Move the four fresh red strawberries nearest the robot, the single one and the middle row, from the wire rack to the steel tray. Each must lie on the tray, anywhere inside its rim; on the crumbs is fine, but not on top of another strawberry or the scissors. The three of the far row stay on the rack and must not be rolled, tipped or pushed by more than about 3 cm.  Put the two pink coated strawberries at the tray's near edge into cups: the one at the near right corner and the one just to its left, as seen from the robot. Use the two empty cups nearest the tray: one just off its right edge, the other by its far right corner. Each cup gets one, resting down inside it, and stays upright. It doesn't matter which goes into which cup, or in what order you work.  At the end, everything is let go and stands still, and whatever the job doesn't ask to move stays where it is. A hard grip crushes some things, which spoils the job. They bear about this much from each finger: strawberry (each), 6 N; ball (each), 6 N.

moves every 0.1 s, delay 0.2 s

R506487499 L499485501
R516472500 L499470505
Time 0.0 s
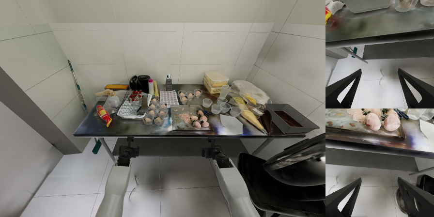C540 R585689358506563577599488502089e577656207 L441691363491564576599517497090e448656212 E500540

R522455501 L497451508
R530448500 L494441510
R528444496 L491436513
R524443492 L488437515
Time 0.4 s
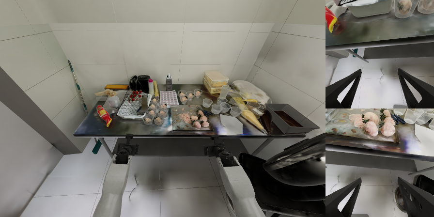C540 R589679356505564577599489503089e580655207 L440680362491566575599517497090e446655214 E500540

R515450487499497499500 L482445516501498498500
R508470490498497499500 L487464511497498498500
R508473488496495498500 L484463511493496498500e376435527
R507477484493490498500 L479467511488495498500e362427538
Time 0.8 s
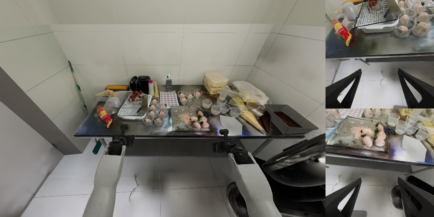C540 R594663355503564577599488507089e590653208 L434661367491563577599514500090e441653220 E500540

R506480489494492497500e608448502 L478475508488495498500e377433536
R511478487492488495500e629435511 L467472510485492498500e376427546
R507477480488483494500e642417518 L459470511482490497500e381422552
R504472473485478494500e649398525 L453466513480489496500e388416557
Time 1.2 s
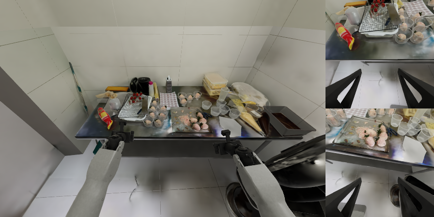C540 R597660352498567575598489513089e608647206 L435655369492565576599511502090e425646224 E500540

R503468466482474493500e654378530 L445460516479488495500e396411560
R503465458479470491500e655359535 L438455518478486495500e405408561
R505470460481474492500e640364534 L443460514482488497500e418415550
R504468452478471491500e635353536 L441457515482488497500e433421548
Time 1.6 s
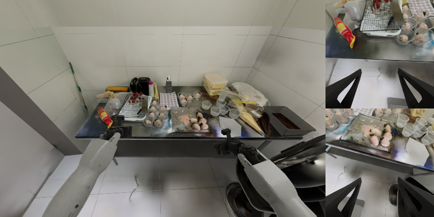C540 R595657350491570571596488524089e627638208 L432651372492573568600506505090e407635233 E500540

R504465445476468490500e630340539 L440454517483487496500e442423546
R504463438474465489500e623330541 L440452519484487496500e442410545
R504460433472464488500e614324542 L444450521486488496500e443399544
R508465437474468489500e600335538 L455459516489490496500e452411534
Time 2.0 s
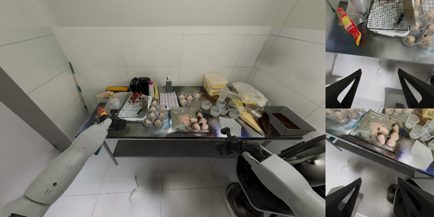C540 R593653347483574565592488538089e644625213 L423644376491582557599503512090e392619245 E500540

R513468441476473490500e586347533 L458465513491490497500e460421526
R516466437475471489500e577349530 L453461515490489496500e464420527
R518463433474470488500e568348528 L448456517489488496500e467414529
R521466440477475489500e556365522 L454460515492489497500e473423524
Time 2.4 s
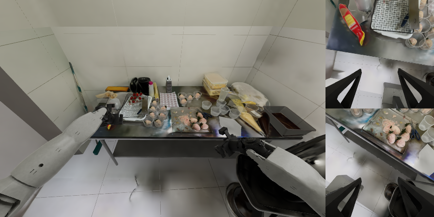C540 R588649341475580554583489554089e657609219 L418639379492587549599501515090e383604253 E500540

R524466445479478490500e546377517 L461465512494491497500e477432519
R526467450481481491500e538390512 L465470510495492498500e480440514
R526470454483484492500e532402508 L469474508497493498500e483448510
R525471458484486493500e526413505 L474477507499494499500e486455507
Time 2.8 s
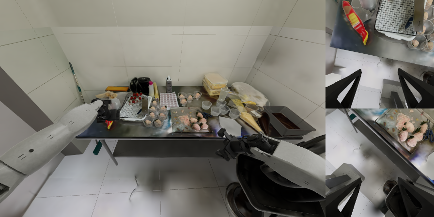C540 R585646334471586541572492569089e667592226 L413635381492590543598500518090e378591258 E500540

R524472462486487493500e522422503 L480480506500495499500e489463505
R522473465487488494500e518430501 L486483506501496499500e492470504
R521473468488489495500e516436500 L492485506e495478504
R520475473490491495500e513445498 L496486506
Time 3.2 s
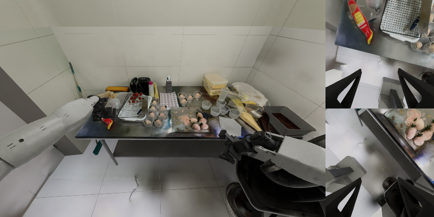C540 R586643328470590531565495576089e671580229 L408632382490591540597500523090e374581259 E500540

R519477477492493496500e511453497 L499489505
R518479481493495497500e509460495 L501495503
R516481486495496497500e508467495 L502497502
R514483491497498498500e506474495 L501498502
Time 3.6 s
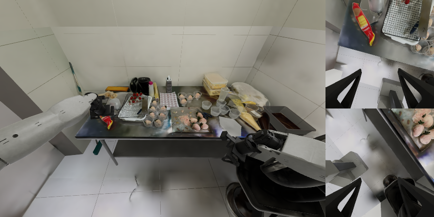C540 R587641324470592525561498580089e673573230 L406629383489591541597500525090e373576260 E500540

R511484496e504481496
R507486501e503488498
R504488505
R501493504
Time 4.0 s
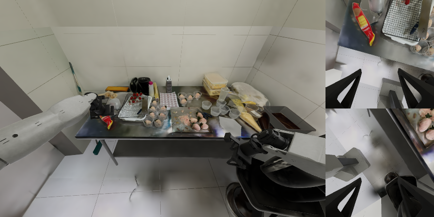C540 R590639319471594518558502581089e674566229 L405629383490591541597500525090e373576260 E500540

R499494503
R499495503
R499495503
R500496502
R500497502
R500497501
R500498501
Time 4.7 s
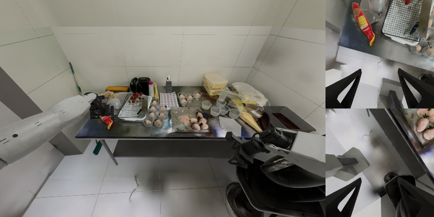C540 R591638320472594519558501581089e675565228 L405629383490591541597500525090e373576260 E500540

R500498501
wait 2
B505499500
B510498500
B515497500
B518496500
B519495500
B520494500
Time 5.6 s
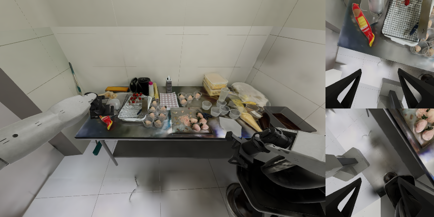C539 R589637322472594519559501581089e672564230 L403628386490591541597500524090e370575263 E500540

B520494500
B520494500
B520494500
B519494500
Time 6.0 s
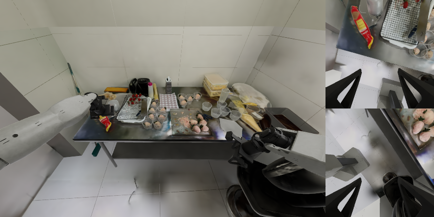C540 R587637316472594519558501581089e670565224 L401628380490591541597500525090e368576257 E500540

B519494500
B519494500
B519494500
B520494500
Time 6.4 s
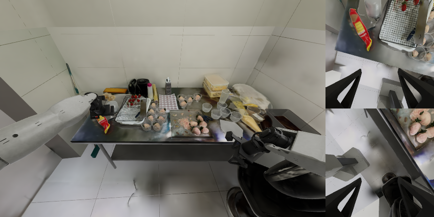C541 R590641321472594519559501581089e673568229 L404632385490591541597500525090e371579262 E500540

B520494500
B520494500
B520494500
B519494500
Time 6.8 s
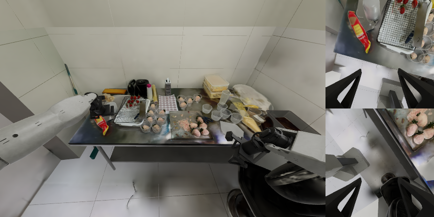C541 R587641321472594519559501581089e670568228 L402632386490591541597500524090e368580263 E500540

B519494500
B519494500
B519494500
B520494500
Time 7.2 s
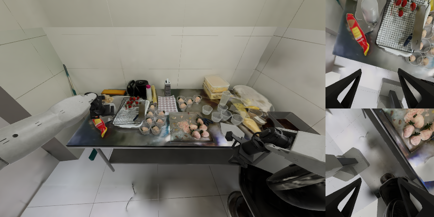C540 R590642322472594519559501581089e672569229 L404633387490591541597500524090e370580264 E500540

B520494500
B520494500
B520494500
B520494500
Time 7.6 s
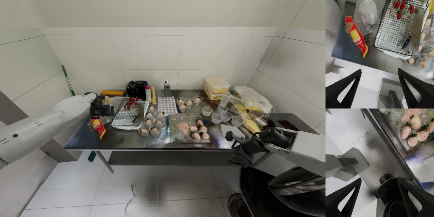C540 R589643315472594519559501581089e671570222 L404634381490591541597500524090e369581258 E500540

B519494500
B519495500
B519495500
B519495500
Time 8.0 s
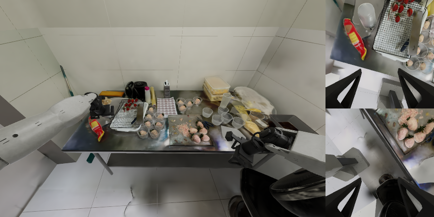C540 R588644315472594519559501580089e670571222 L403635381490591541597500524090e368582258 E500540

B520494500
B520494500
B520494500
B520494500
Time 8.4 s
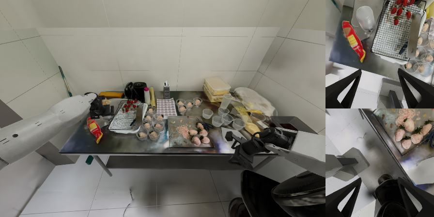C540 R589639322472594519558501581089e672566230 L403630386490591541597500525090e370577262 E500540

B520494500
B519494500
B519494500
B519494500
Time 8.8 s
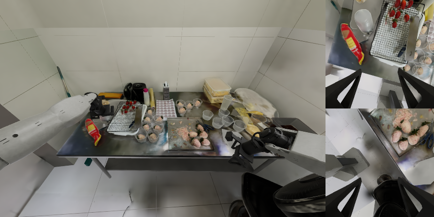C540 R590639323472594519558501581089e673566231 L404630387490591541597500525090e371577263 E500540

B519494500
B520494500
B520494500
B520494500
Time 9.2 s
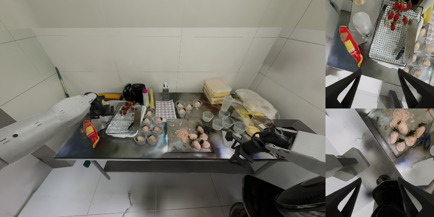C540 R589640322472594519558501581089e672567230 L403631386490591541597500525090e370578262 E500540

B520494500
B520494500
B519494500
B519494500
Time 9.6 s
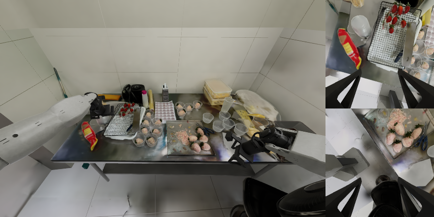C540 R590641320472594519559501581089e673568228 L405632384490591541597500524090e371579261 E500540

B519494500
B519494500
B520494500
B520494500
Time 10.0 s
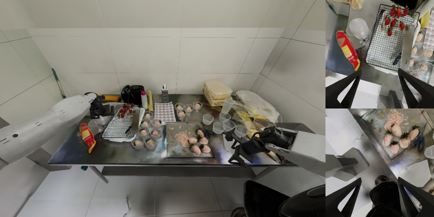C540 R589640322472594519558501581089e672567230 L404631386490591541597500525090e370578263 E500540

B520494500
B520494500
B520495500
B519495500
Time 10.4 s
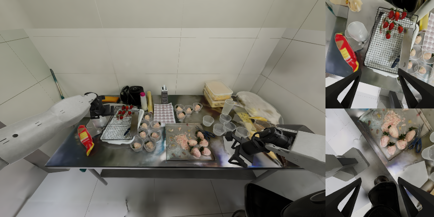C540 R586637322472594519558501581089e670564230 L400628385490591541597500525090e368575261 E500540

B519495500
B519494500
B519494500
B520494500
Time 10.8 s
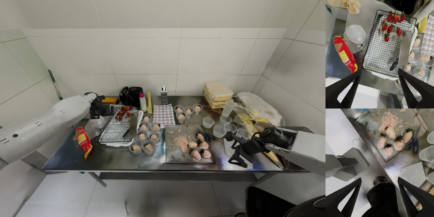C540 R590640321472594519559501581089e672567228 L405631387490591541597500524090e370578264 E500540

B520494500
B520494500
B520494500
B520494500
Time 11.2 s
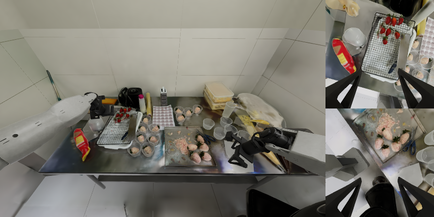C540 R588643323472594519559501581089e671570230 L403634389490591541597500524090e369581266 E500540

B519494500
B519494500
B519494500
B519494500
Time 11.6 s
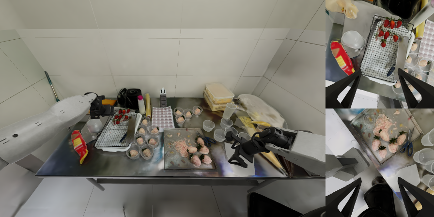C540 R589638321472594519559501581089e672565229 L403629385490591541597500525090e370576262 E500540

B520494500
B520494500
B520494500
B520494500
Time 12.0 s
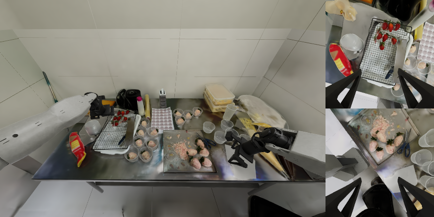C540 R588639321472594519558501581089e671566229 L402630385490591541597500525090e369577262 E500540

B520494500
B519494500
B519494500
B519494500
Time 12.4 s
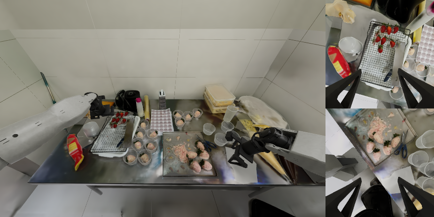C540 R592638322471594519557501582089e676565232 L405629382489591541596500527090e374576259 E500540

B519494500
B520495500
B520495500
B520495500
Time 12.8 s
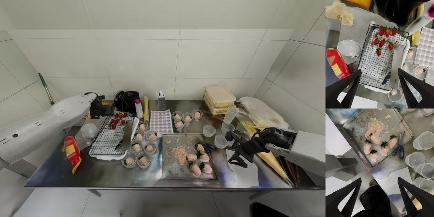C540 R590640323472594519558501582089e674567232 L404631386489591541597500526090e372578262 E500540

B520494500
B515495500
B510496500
B505497500
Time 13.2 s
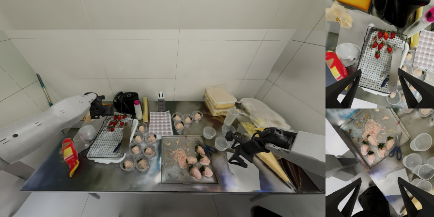C540 R589639322472594519558501581089e672566230 L403629385490591541597500525090e370577262 E500540

hold
hold
hold
R490506497499502499484
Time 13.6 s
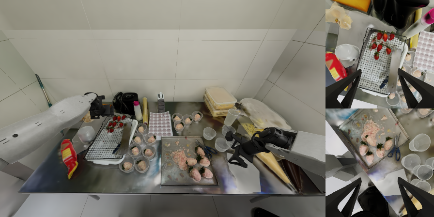C540 R589638321472594519559501581089e671565228 L404629386490591541597500524090e370576263 E500540

R480514495498504498484
R471519495497506497492e494486537
R462521495497507496500e490488546
R456525495497509495500e487491554
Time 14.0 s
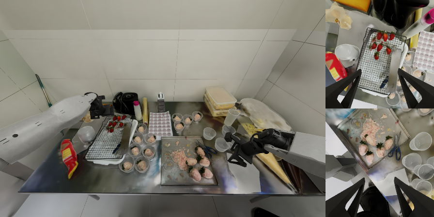C540 R588640320473594519560501580072e671565230 L404629386490591541597500524090e370576263 E500540

R451532491496510493500e483496560
R447536489495511492500e479503564
R445538487494511491500e476511566
R445537486494510491500e473519563
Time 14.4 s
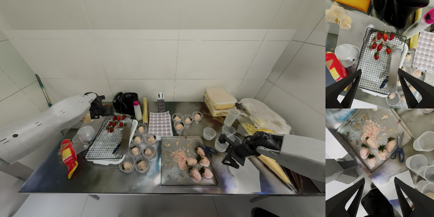C540 R583644320473594519564502577072e670565234 L404629386490591541597500524090e370576263 E500540

R448534486494508492500e471526555
R453533484494507494500e471530546
R458533484494506495500e473531537
R473521488496503498500
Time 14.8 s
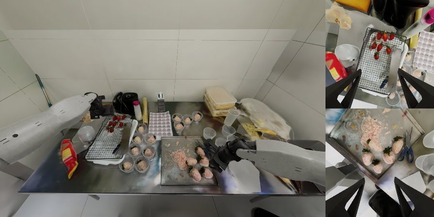C540 R567655318484597518574500568072e663571252 L404629386490591541597500524090e370576263 E500540

R482516493497502500500
R490513499499504499500
R489515500499504498500
R487511496
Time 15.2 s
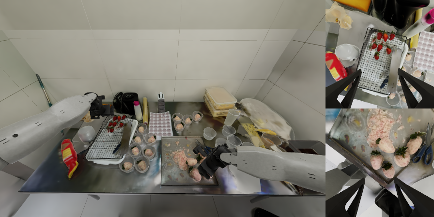C540 R557663313488598513576501565072e657579261 L404629386490591541597500524090e370576263 E500540

R491509497
R496510499
R500511499
R499509499
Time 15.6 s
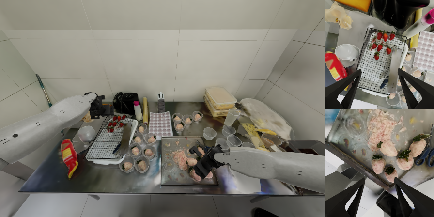C540 R553667315490599513578500563072e653582265 L404629386490591541597500524090e370576263 E500540

R496508499
R496508500
R497509499
R498506498e498507497
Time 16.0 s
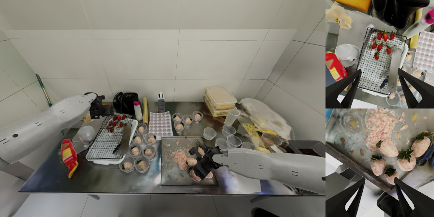C540 R553670315490599513578500562072e652584265 L404629386490591541597500524090e370576263 E500540

R500503499e500505496
R501503497
hold
hold
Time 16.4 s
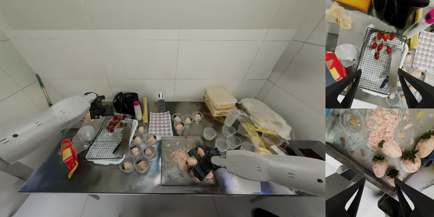C540 R552673314489599512579501562072e652586265 L404629386490591541597500524090e370576263 E500540

hold
R500510502500498500500
R499521504500496500500
R498525504500496500500
R496524498499496500500
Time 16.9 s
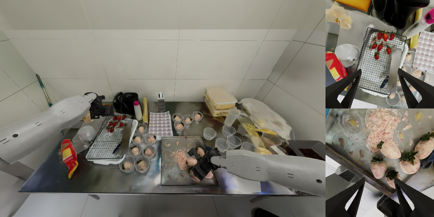C540 R552674316489598514578500563072e651587265 L404629386490591541597500524090e370576263 E500540

R496519499
R498511501e496510498
R498509500e497510497
R498510497
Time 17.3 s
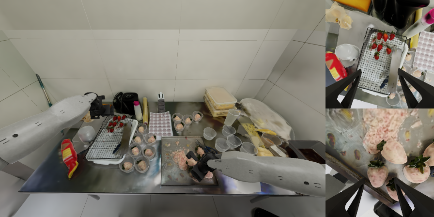C540 R552683317489598513575500566072e649590266 L404629386490591541597500524090e370576263 E500540

R498509498
R498507500
R498507500
R498508499
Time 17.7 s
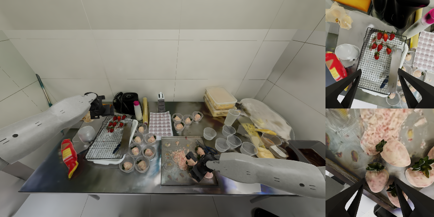C540 R551686317489598513575500566072e648593266 L404629386490591541597500524090e370576263 E500540

R498508498
R498504498
R498501498
hold
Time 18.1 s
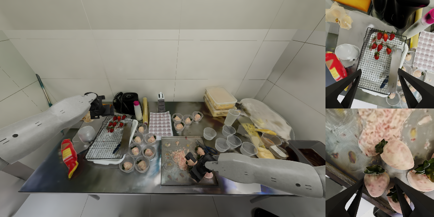C540 R551689317489599513575500566072e647594266 L404629386490591541597500524090e370576263 E500540

hold
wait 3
R499499499499499500489
R500499500500499500489
R500499501500500500494
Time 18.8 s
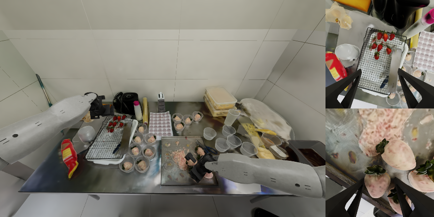C540 R551689317489599512575500567070e647594266 L404629386490591541597500524090e370576263 E500540

hold
R501498501
R501498501
hold
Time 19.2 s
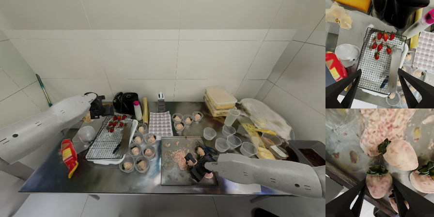C540 R551689317488599512574500567061e647594266 L404629386490591541597500524090e370576263 E500540

hold
hold
hold
R500499500500500500495
R500499500500500500495
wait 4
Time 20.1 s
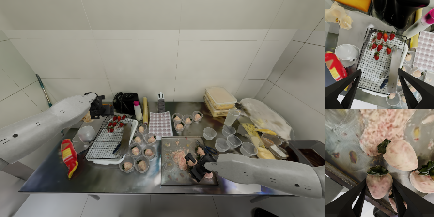C540 R551689317488599512574500567057e647594266 L404629386490591541597500524090e370576263 E500540

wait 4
R500485500
R500470500
R503456503
R509448512
R519460520
R524474522
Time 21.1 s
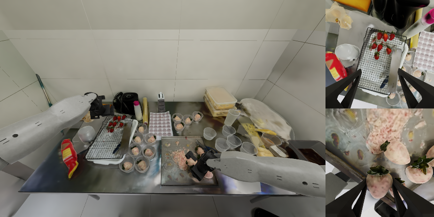C540 R551679316488599511574502567057e649590266 L404629386490591541597500524090e370576263 E500540

R526487523
R529493525
R529494528
R529495528
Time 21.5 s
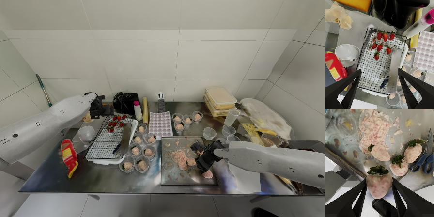C540 R559671324487599511574502567057e653581266 L404629386490591541597500524090e370576263 E500540

R528495527
R528496526
R528495526
R529496526
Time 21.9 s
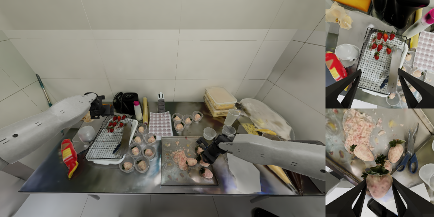C540 R569670333487599512574502567057e655576266 L404629386490591541597500524090e370576263 E500540

R529496525
R528496525
R528496525
R528497525
